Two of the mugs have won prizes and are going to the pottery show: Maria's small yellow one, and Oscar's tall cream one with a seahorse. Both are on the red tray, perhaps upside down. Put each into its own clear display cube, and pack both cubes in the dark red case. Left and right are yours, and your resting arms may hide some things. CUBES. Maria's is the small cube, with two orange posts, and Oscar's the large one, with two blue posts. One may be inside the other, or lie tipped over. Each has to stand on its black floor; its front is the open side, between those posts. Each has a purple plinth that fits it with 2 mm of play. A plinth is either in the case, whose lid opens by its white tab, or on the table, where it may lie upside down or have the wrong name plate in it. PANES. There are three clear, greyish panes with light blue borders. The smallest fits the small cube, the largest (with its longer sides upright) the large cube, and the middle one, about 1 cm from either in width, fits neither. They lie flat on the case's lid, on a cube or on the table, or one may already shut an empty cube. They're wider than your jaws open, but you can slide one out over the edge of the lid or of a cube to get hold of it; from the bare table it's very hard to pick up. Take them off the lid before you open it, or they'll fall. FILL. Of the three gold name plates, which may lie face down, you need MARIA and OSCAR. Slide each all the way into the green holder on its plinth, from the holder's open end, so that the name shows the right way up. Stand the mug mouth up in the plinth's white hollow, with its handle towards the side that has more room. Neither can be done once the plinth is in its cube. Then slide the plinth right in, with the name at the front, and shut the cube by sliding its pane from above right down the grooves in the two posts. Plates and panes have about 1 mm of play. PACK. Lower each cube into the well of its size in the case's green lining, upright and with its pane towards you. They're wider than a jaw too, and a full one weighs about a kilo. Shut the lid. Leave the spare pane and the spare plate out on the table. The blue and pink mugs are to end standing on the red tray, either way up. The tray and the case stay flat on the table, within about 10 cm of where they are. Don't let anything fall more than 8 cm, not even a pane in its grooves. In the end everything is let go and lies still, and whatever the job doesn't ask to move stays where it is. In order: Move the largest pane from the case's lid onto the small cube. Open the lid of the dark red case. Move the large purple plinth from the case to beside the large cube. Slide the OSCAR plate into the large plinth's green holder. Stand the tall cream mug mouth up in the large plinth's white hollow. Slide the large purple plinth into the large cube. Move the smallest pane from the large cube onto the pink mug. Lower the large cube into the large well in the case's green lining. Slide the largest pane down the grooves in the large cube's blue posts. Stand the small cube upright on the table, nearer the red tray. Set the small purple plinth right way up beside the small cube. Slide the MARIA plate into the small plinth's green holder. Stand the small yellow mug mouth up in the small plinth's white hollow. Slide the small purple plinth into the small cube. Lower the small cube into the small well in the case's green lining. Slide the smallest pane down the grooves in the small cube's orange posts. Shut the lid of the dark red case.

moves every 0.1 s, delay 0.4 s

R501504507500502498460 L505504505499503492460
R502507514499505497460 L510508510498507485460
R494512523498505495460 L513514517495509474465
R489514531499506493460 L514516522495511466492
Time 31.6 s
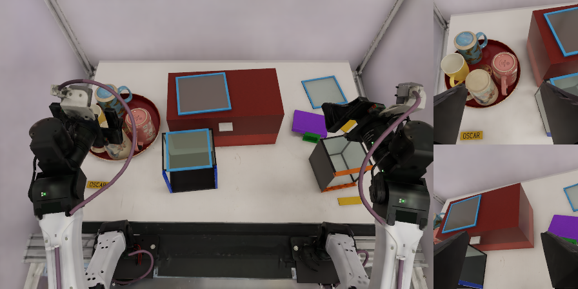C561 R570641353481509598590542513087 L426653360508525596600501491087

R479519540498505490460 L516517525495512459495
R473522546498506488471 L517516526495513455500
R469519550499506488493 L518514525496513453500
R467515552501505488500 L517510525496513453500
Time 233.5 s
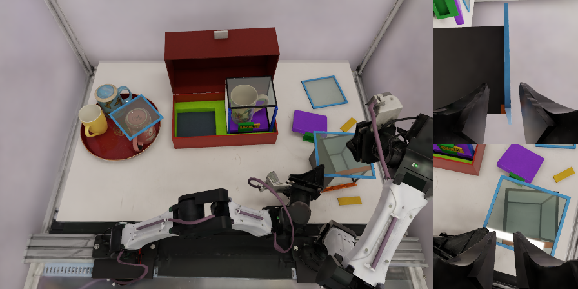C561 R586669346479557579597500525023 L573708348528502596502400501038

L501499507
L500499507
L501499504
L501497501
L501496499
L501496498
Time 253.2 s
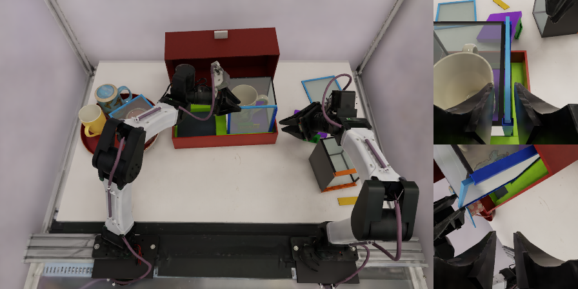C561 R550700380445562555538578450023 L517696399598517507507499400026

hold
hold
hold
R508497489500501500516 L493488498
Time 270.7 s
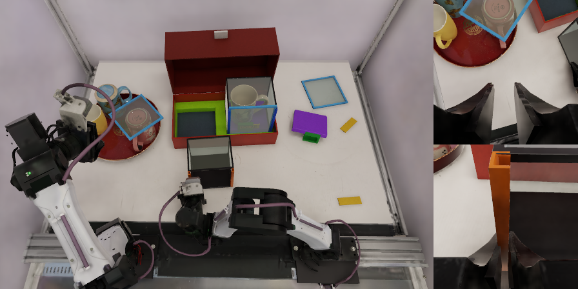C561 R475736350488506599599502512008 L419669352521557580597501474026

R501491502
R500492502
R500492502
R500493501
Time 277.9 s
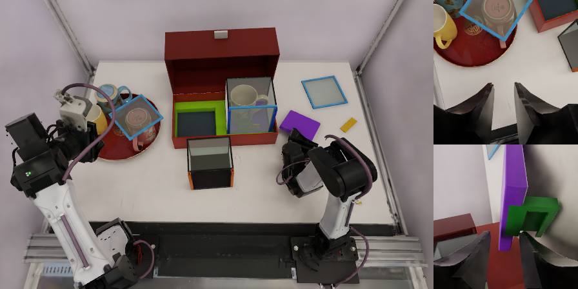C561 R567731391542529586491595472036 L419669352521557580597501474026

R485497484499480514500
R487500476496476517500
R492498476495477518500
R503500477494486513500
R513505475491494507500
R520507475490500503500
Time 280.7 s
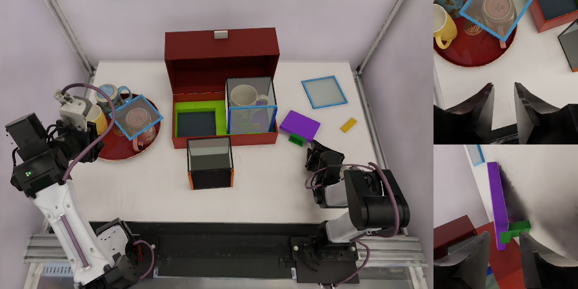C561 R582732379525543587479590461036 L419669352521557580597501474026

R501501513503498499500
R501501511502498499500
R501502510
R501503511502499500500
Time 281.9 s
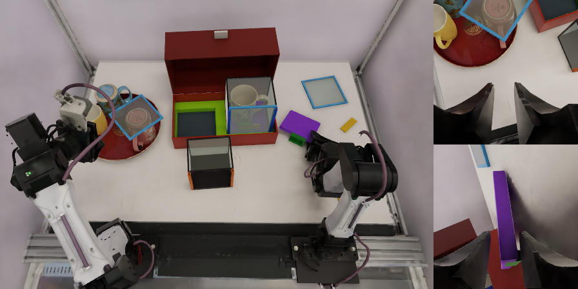C561 R583734390523539589481591464036 L419669352521557580597501474026

R500504500
R500504500
R499504500
R500504500
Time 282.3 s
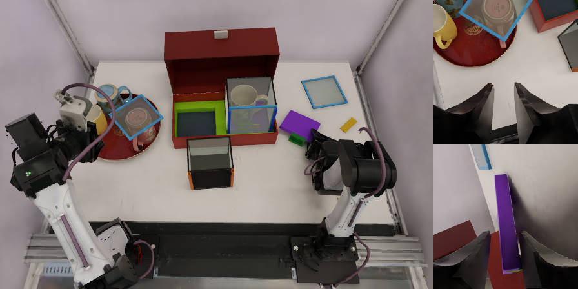C561 R584735392523539589481592465036 L419669352521557580597501474026

R500502500
hold
hold
R500499500500499500464
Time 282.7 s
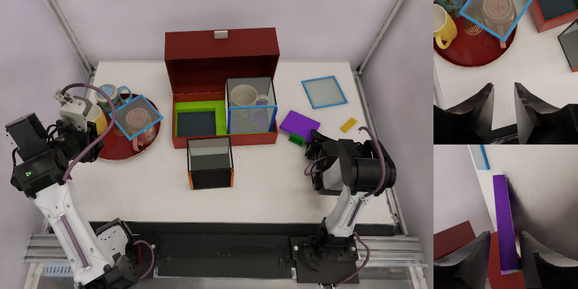C561 R584735392523540589481591464036 L419669352521557580597501474026

R500499500500499500464
R500500500500499500476
R499506496497499500484
R499506496497500500484
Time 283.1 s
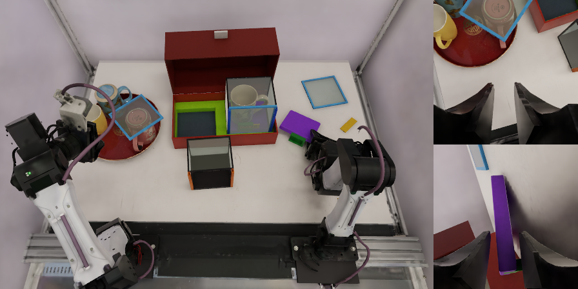C561 R584736392523540589481591464030 L419669352521557580597501474026

R499506496497500500484
R499506496
R499506496
R499505496
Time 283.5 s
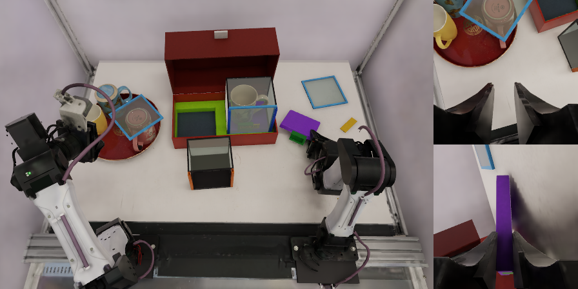C561 R584734393522537590481592466017 L419669352521557580597501474026

R499506496
R499505496
R499505497
R499506497
R499506497
R499506497
R499506497
R499505497
R500505497
R500505497
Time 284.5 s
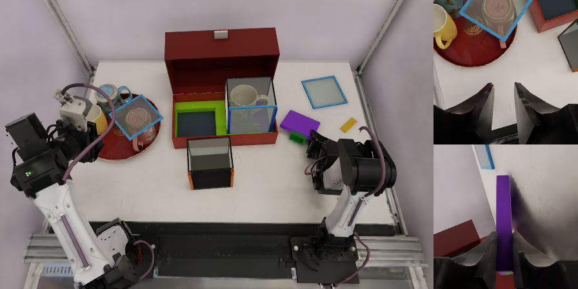C561 R584734392522538590480592466017 L419669352521557580597501474026

R500505497
R499505497
R499505497
R500505497
R501504498
R500503498
R500503499
R499503499
R500503499
R500503499
R500503499
R500503499
R500504492496499500490 L500500500500500500526
R502504484493499501490 L500500500500500499526
R504499480492499501490 L500500500500500499518
R506494479492499501490
R511480483493499502490
R514467485495500502490
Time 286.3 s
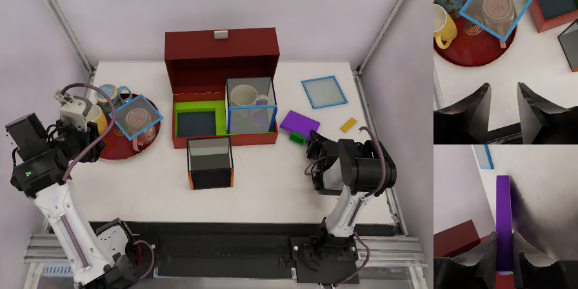C561 R584734391522539589481592465017 L419669352521557580597501474051

R518453484496500502490
R519439486499500502490
R511429490499493492490
R503419494500486483490
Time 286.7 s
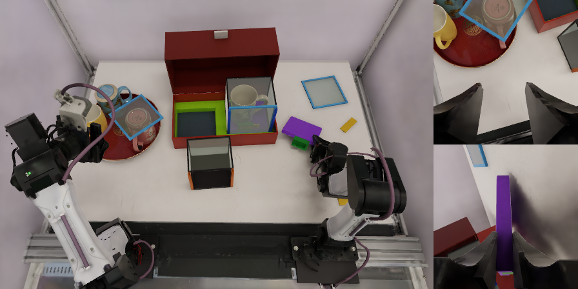C561 R585732385520546586480588457017 L419669352521556580597500474051

R489424498499478473490
R482435497497474466490
R477448497496472463490
R475453499497470461490
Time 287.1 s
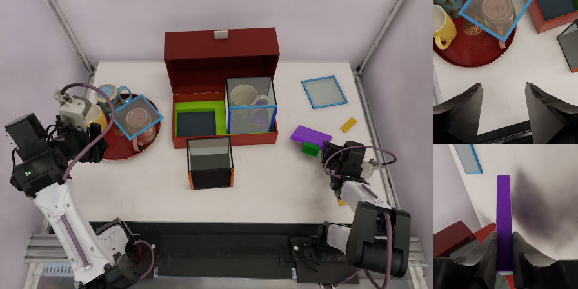C561 R590723375520558579483582445017 L419669352521556580597500474051

R481451501500471460490
R484446504503472460490
R485446507505472460490
R484447510506472461490
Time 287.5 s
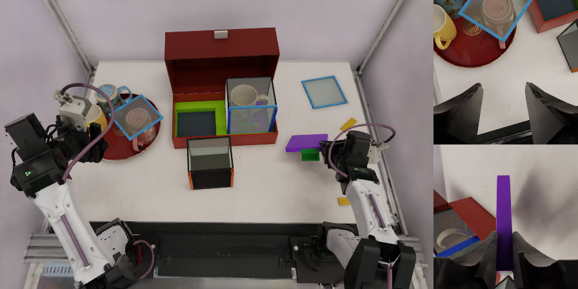C561 R582714369513565575523571434017 L419669352521556580597500474051

R484448511507472462490
R483448512508472463490
R482449512509472464490
R481449513510472466490
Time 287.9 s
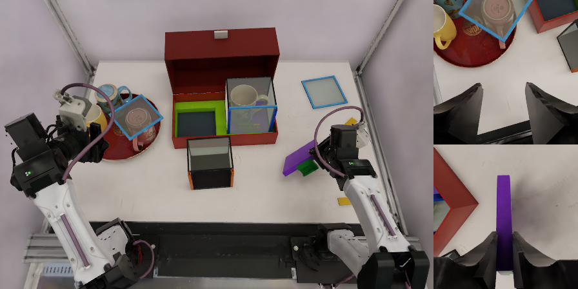C561 R573711361510573568574541446017 L419669352521556580597500474051

R479449515511472467490
R477449515512473468490
R475450516513473469490
R473450515513473471490 L500501499499499500500
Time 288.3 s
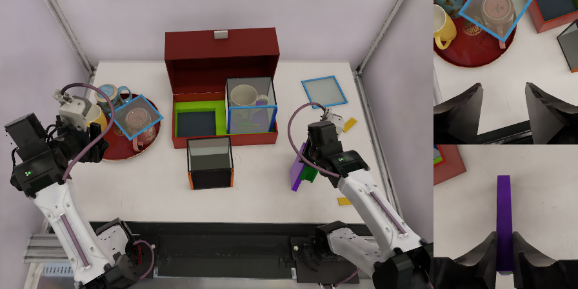C561 R566708356510575565598504479017 L419669352521556580597500474051

R471451515514473472490 L510500498498501499500
R469451514514473473490 L521499497497503497500
R467453513515472473490 L534499497494506495500
R466454512515473474490 L543499497492508494500
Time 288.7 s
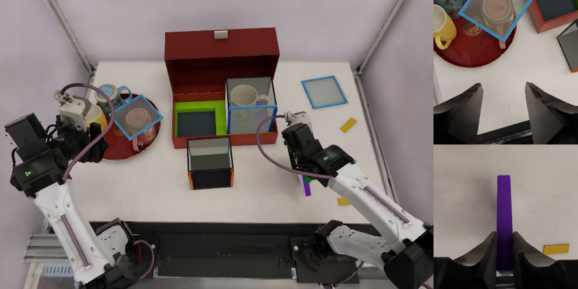C561 R559704352512575565593468519017 L419669352521556580597500474051

R464455511515473475490 L550495500493509493500
R462455510515473476490 L555488502495509493500
R460455509516473477490 L561485503495510492500
R460457508516472477490 L564483505496511491500
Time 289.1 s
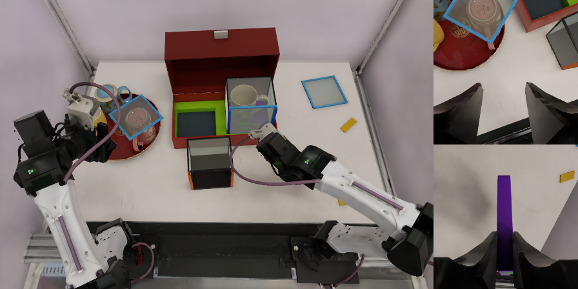C561 R553700349513573567567444548017 L426669352529558576594496467051

R459458506517472478490 L568483505495512490500
R458458505517472478490 L570482504495512489500
R456458503518472479490 L574480502495514488500
R454458502518472479490 L577479500495516487500
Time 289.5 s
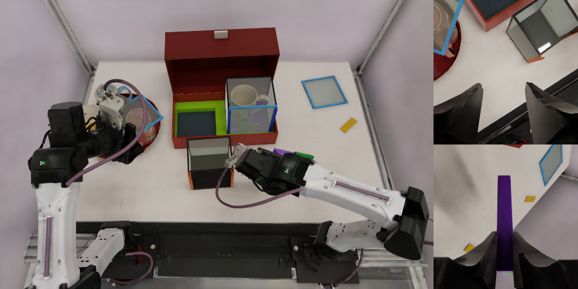C561 R545696347513569572521428566017 L446669349548562562585485449051

R453461501519473481490 L578477498495517486500
R451464500520474483490 L579476498495518486500
R443469495523476491490 L580476497495519485500
R434475490524478499490 L580476496495519485500
